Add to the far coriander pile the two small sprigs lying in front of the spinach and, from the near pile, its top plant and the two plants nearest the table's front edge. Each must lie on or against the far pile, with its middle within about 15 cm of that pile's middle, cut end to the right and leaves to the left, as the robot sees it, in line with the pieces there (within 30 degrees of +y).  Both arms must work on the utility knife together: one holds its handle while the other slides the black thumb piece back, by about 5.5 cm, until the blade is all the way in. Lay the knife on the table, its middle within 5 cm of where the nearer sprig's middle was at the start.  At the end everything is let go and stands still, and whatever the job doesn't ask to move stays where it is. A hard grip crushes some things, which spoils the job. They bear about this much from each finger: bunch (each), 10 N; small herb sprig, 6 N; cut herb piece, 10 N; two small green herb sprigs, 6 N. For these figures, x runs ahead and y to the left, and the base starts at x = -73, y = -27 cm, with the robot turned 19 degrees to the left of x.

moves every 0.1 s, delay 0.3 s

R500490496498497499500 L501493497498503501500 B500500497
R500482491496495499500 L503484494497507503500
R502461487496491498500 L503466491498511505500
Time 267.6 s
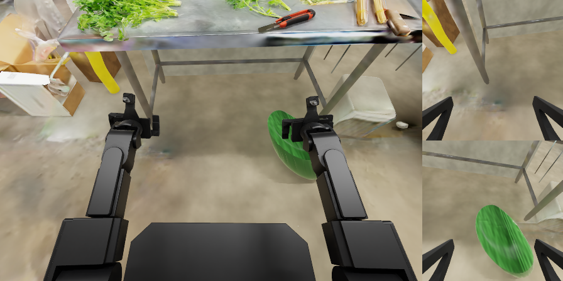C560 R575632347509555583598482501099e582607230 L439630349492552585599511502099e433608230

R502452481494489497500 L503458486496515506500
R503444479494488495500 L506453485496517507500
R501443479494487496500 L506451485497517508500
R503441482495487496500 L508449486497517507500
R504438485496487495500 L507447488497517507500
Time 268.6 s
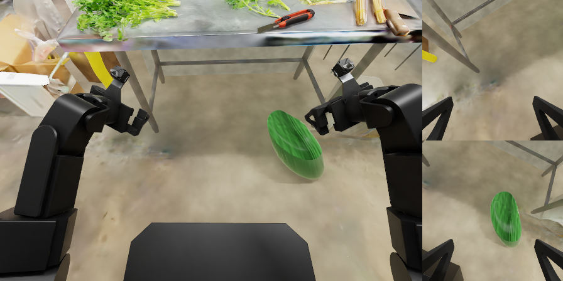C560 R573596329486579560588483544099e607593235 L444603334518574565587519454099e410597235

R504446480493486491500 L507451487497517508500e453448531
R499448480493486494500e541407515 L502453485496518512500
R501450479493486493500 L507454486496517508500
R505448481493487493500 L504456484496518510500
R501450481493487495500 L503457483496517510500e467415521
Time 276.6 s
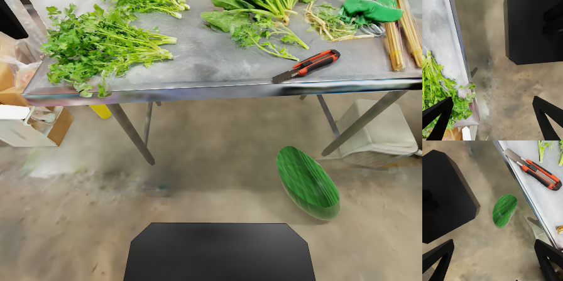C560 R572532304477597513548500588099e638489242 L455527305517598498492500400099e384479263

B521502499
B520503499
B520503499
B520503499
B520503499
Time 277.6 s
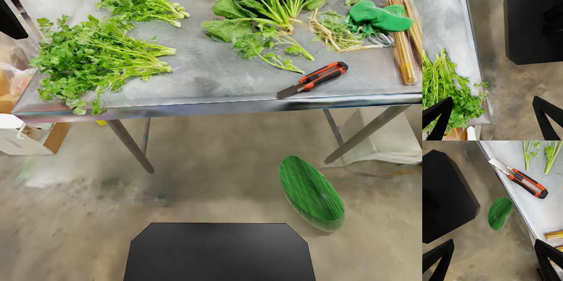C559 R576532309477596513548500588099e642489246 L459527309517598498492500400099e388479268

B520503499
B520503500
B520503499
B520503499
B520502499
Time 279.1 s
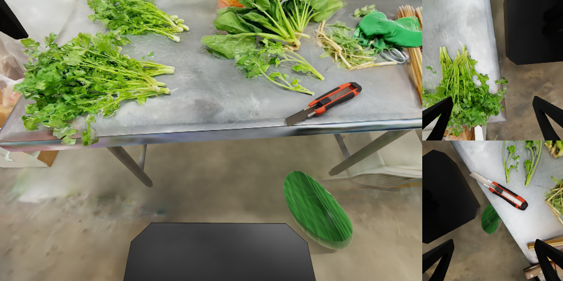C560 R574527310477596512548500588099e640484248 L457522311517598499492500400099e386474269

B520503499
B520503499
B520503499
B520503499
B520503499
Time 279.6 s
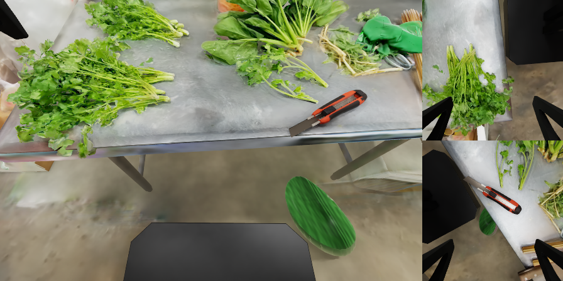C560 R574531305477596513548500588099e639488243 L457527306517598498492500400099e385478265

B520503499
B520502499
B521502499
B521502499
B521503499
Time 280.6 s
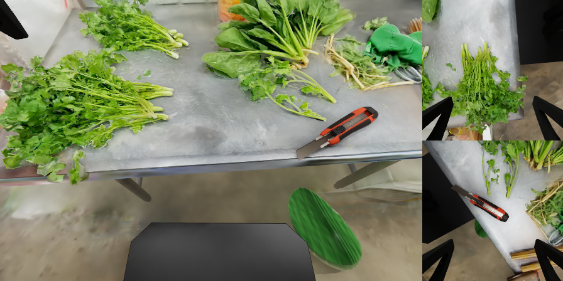C559 R573529306477596513549500587099e638486243 L457524308517598498491500400099e385476267

B520503499
B520503499
B520503499
B520503499
B520503499
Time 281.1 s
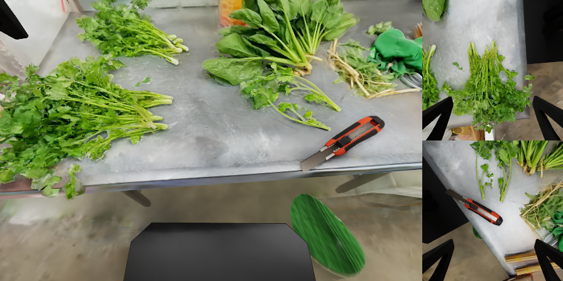C560 R573530305477596513548500588099e639487243 L456525306517598498492500400099e385477265

B520503499
B520503499
B520503499
B520503500
B520502499
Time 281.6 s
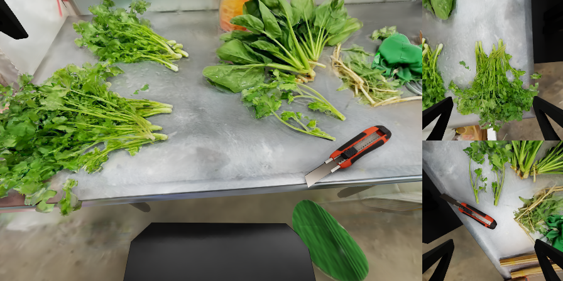C560 R572530306477596513549500587099e637487243 L456526307517598498491500400099e384477267

B515502499
B510501500
B506501500
hold
hold
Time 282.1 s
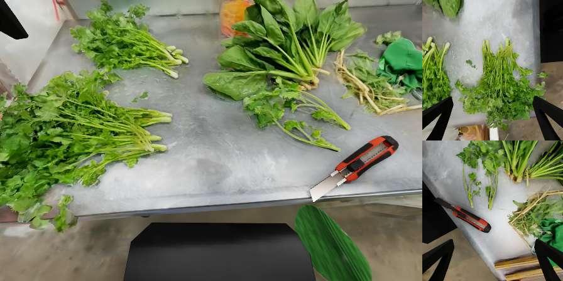C560 R573531303477596513549500587099e638488239 L457526305517598498491500400099e385478265

hold
hold
R497512501499501498460 L504511495500502501460
R495523502498503496460 L508522490500504503460
R492533500496502493460 L510533484500507505460
R490537497494501493461 L513540480499508505461e512494512
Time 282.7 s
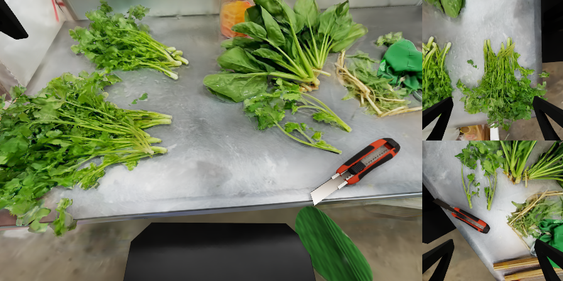C560 R573531303477596513549500587099e638488239 L457526305517598498491500400099e385478264

R490536497495501494477 L514540478498508505477e514492514
R491535497495501494493e494506524 L511536478499508508492
R491535496495501494500e494508525 L513533479500508506500
R489534497495500495500 L513538478498508505500
R492520497498499497500 L509527482497507503500
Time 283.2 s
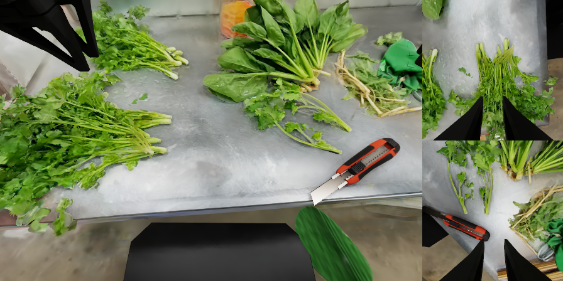C560 R571543305484598511556500583024e636487246 L461540301512599499485501401024e388477268

R493523498497500496500 L508527482497506504500
R494528499497502495500 L509528485499505504500
R492531496495500495500e491511527 L510532479497507504500
R492524495496499496500e494513520 L507525483498506503500
R493519497497500498500 L505520485498505502500
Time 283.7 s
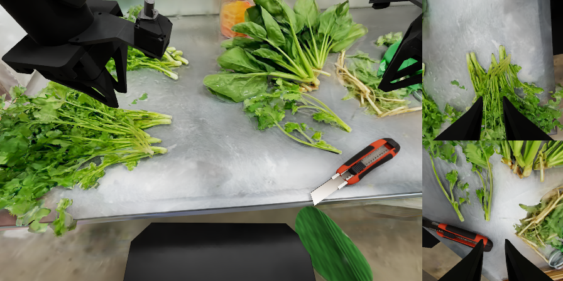C560 R568554306491599507561500580026e633488255 L466551296506600503477504403024e393478276

R493515499499499497500 L504518488498504502500
R495514499 L504517488498503502500
R495513497498499498500 L503514490499503502500
R497512497498500498500 L503512489498503501500
R496512497e497509510 L503512490498502501500e502513509
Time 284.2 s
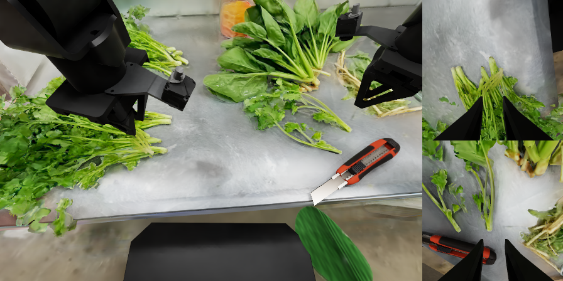C560 R566565306497600503563500577026e630491264 L470561291502600501471502404024e398481283

R497512497498499498500e498510509 L502512491498503501500e502514510
R496512497 L504511490498503500500
R496508499 L504507494
R497505500 L503505494499503500500
R498504499 L502504494
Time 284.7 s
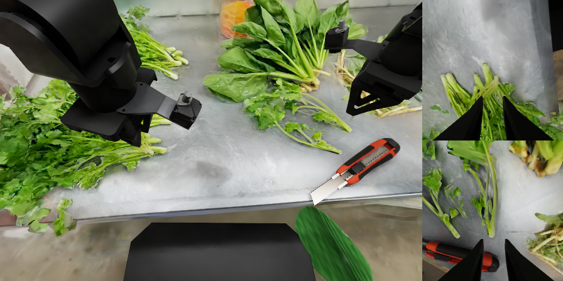C560 R565570305499600500564500577026e629493268 L471566288500600500470500404024e400485287

R498503499 L502503495
R498503499 L502503495
R498503499 L502503495
R498503499 L502502497
R498501499 L501501499
hold
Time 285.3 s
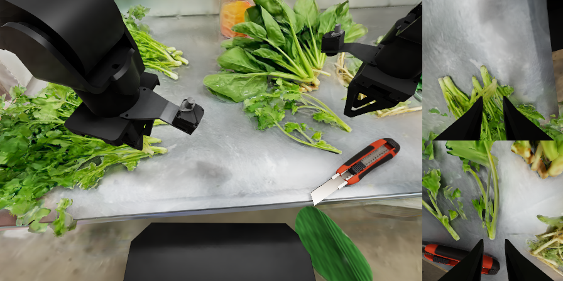C560 R564570305500600500564500577026e628494269 L471567287499600500469500405024e401485288

hold
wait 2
R499504501
R498506502
R498507501
R498506502
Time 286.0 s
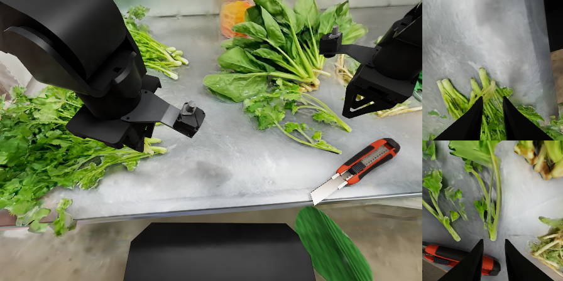C560 R564571305500600500563500577026e628494269 L472567287500600500468499405024e401486289

R498507503
R499507503
R499507503
R500507504
R500507504
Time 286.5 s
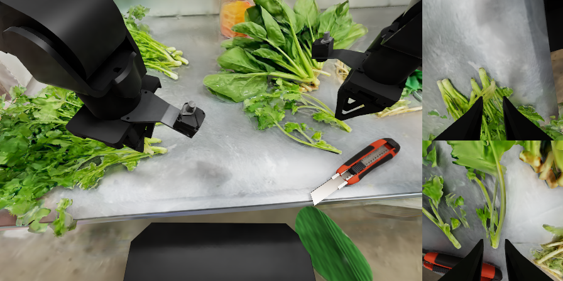C560 R562573305500600500562500578026e626495272 L472567287500600500468499405024e401486289

R501508504e499509505
R501509505e499510505
R500507504
R502503505
R504503504
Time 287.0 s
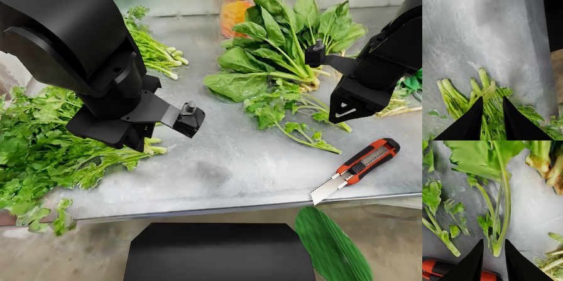C560 R560577306500600500562500579026e625497274 L472567287500600500468499405024e401486289

R505505503
R506506501
R506505501
R506506500
R507506499
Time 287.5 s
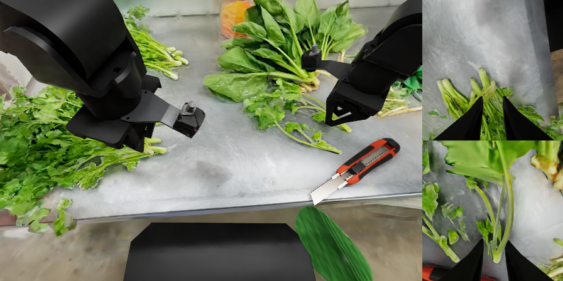C560 R560578306500600500562500579026e625499275 L472567287500600500468499405024e401486289

R507507498
R508506499
R509507498499503500500e507509494
R500500500500500500500
R500500500
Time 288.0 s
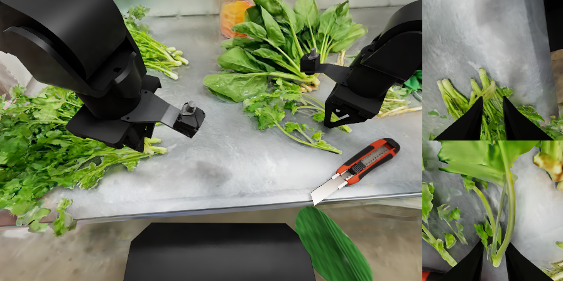C560 R560580306500600501561499579026e625500275 L472567287500600500468499405024e401486289

hold
R502501500
R502501500500501500484
R502501500500501500484
R502501500500500500492
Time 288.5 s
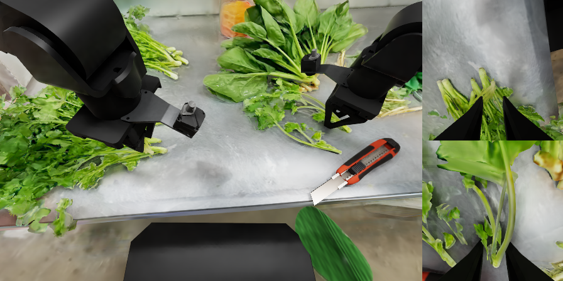C560 R560580306500600501561499579026e626501275 L472567287500600500468500405024e401486289

R502501500
hold
hold
hold
hold
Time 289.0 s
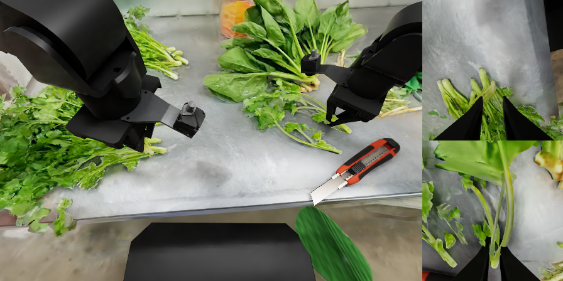C560 R560580306500600501561499579012e626501275 L472567287500600500468500405024e401486289

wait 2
R501498500
R500495500
R500488500
R500482500501501502500
R499468502503501504500
R499459500503500505500
R497452500504500506500
R497451499505500506500
R498454498505499505500
